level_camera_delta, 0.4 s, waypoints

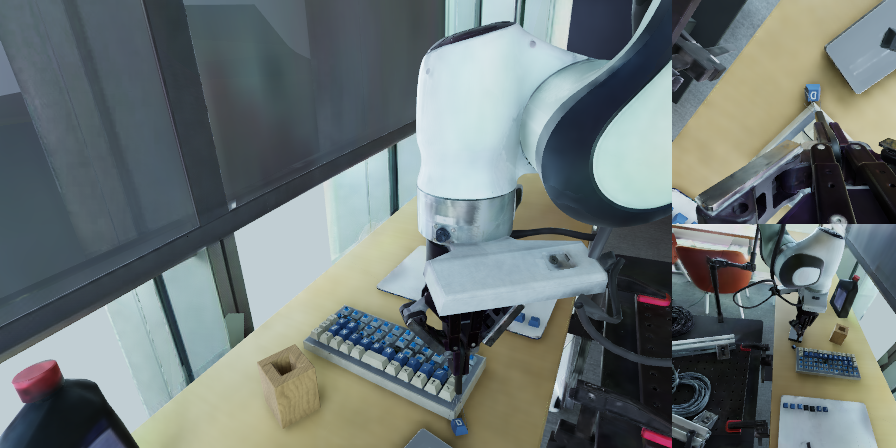R 110 348 362, 0 100 0, -99 0 -12, 8. Camera 450, -4 41 91, 100 9 0

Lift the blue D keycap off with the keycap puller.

R497500507500500500493
